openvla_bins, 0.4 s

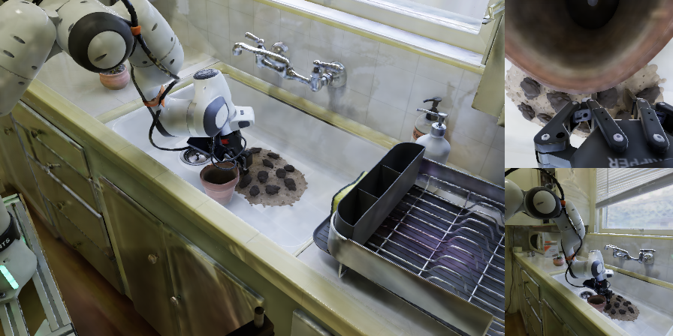R -38 2 1405, 24 70 67, -71 -34 61, 41. Camera 918, 0 -78 -63

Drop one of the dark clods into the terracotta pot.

128 128 128 127 128 128 1
